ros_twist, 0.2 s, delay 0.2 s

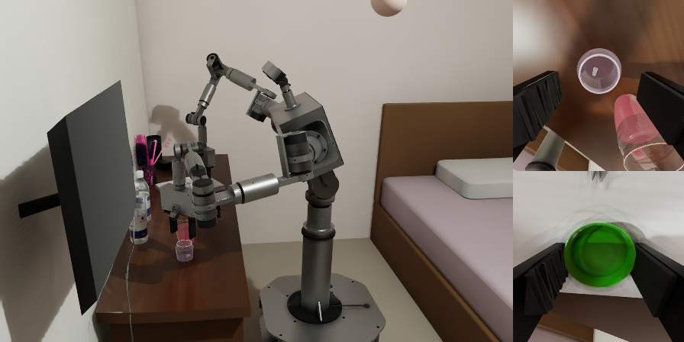R 504 -454 36, 0 0 -100, 54 -84 0, 56. L 582 256 107, -1 0 -100, 79 -61 -1, 72. Base. Camera 493 1690 848, -11 -93 -34, -99 12 0

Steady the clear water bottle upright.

right_twist: {linear: {x: 0.000, y: 0.000, z: 0.000}, angular: {x: 0.00, y: 0.00, z: 0.00}}
right_gripper: {position: 0.072}
left_twist: {linear: {x: 0.000, y: 0.000, z: 0.000}, angular: {x: 0.00, y: 0.00, z: 0.00}}
left_gripper: {position: 0.072}
cmd_vel: {linear: {x: 0.000, y: 0.000}, angular: {z: 0.00}}
